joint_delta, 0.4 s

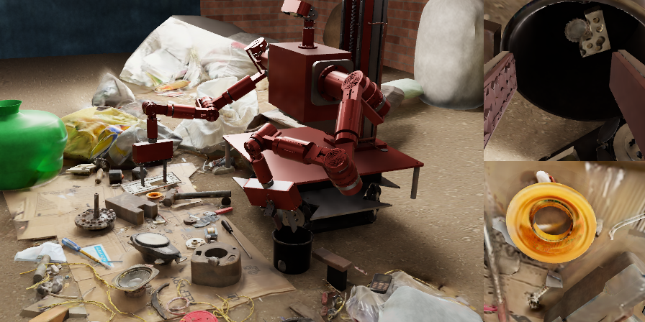R joints 147 -78 -100 -44 18 98 73, 504 -358 67, 4 7 -100, -96 -27 -5, 94. L joints -133 -46 164 -115 -76 93 -101, 235 364 156, -40 -6 -91, 52 -84 -17, 48. Camera 866 1674 898, -33 -88 -34, -94 35 0

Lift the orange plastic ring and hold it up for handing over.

R507486507540476474523500 L496493498510495503504501
